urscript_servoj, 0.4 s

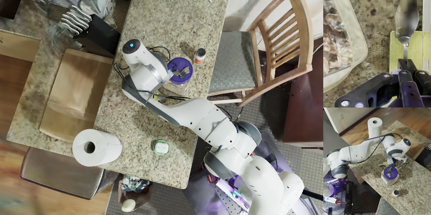R joints 15 46 -3 -54 3 85 1, 668 165 46, -28 -5 -96, -18 98 0, 5. Camera 407 273 1166, 14 -8 -99, -53 -85 0
servoj([0.2613, 0.8106, -0.0504, -0.9477, 0.0583, 1.4790, 0.0092])
rq_move(241)

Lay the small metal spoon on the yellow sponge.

servoj([0.2606, 0.8011, -0.0488, -0.9870, 0.0665, 1.5134, 0.0205])
rq_move(255)
